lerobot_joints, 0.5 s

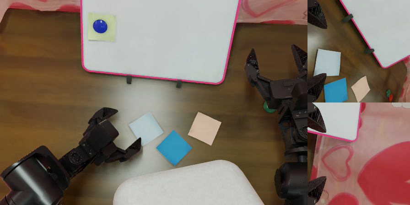R joints 21 -9 -6 -137 -8 38 8, 478 -236 223, 94 14 -30, 16 -99 2, 92. L joints 30 46 -17 -138 19 41 -3, 282 108 65, 52 -51 -69, -72 -69 -3, 92. Camera 161 35 1122, 17 1 -99, 6 -100 0
{"right_j1.pos": 21.2, "right_j2.pos": -8.9, "right_j3.pos": -5.5, "right_j4.pos": -137.0, "right_j5.pos": -8.5, "right_j6.pos": 37.6, "right_j7.pos": 8.2, "right_grip.pos": 100, "left_j1.pos": 30.2, "left_j2.pos": 46.1, "left_j3.pos": -17.3, "left_j4.pos": -138.4, "left_j5.pos": 19.5, "left_j6.pos": 40.9, "left_j7.pos": -2.8, "left_grip.pos": 100}

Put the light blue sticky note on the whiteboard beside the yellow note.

{"right_j1.pos": 21.2, "right_j2.pos": -8.9, "right_j3.pos": -5.5, "right_j4.pos": -137.0, "right_j5.pos": -8.5, "right_j6.pos": 37.6, "right_j7.pos": 8.2, "right_grip.pos": 100, "left_j1.pos": 22.6, "left_j2.pos": 45.5, "left_j3.pos": -25.1, "left_j4.pos": -134.7, "left_j5.pos": 17.3, "left_j6.pos": 44.8, "left_j7.pos": -6.5, "left_grip.pos": 100}
